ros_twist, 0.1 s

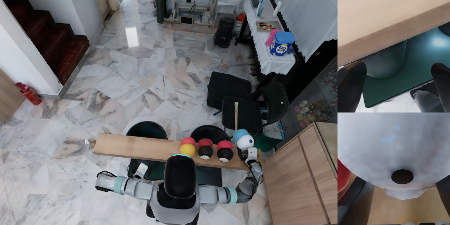R 318 -412 870, 93 10 -36, 16 -98 13, 58. L 176 180 795, 80 -23 -56, -38 -91 -18, 68. Camera -145 27 1869, 57 3 -82, 7 -100 1

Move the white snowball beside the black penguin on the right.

right_twist: {linear: {x: -0.106, y: -0.004, z: -0.125}, angular: {x: 0.17, y: -0.01, z: -0.56}}
right_gripper: {position: 0.040}
left_twist: {linear: {x: 0.000, y: 0.000, z: 0.000}, angular: {x: 0.00, y: 0.00, z: 0.00}}
left_gripper: {position: 0.068}
